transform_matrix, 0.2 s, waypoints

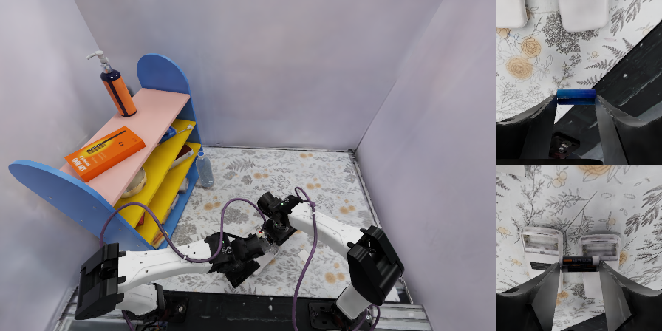R 235 -84 63, 17 -7 -98, -76 -64 -8, 43. L 102 47 82, 14 -21 -97, -78 -62 2, 43. Camera -75 8 859, 64 1 -77, 4 -100 1
right matrix: 0.627 -0.760 0.169 0.235 -0.761 -0.644 -0.074 -0.084 0.165 -0.083 -0.983 0.063; gripper: 0.043
left matrix: 0.604 -0.784 0.143 0.102 -0.755 -0.620 -0.215 0.047 0.257 0.022 -0.966 0.082; gripper: 0.043

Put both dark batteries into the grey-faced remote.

right matrix: 0.681 -0.704 0.202 0.227 -0.712 -0.701 -0.040 -0.085 0.169 -0.117 -0.979 0.067; gripper: 0.036
left gripper: 0.036
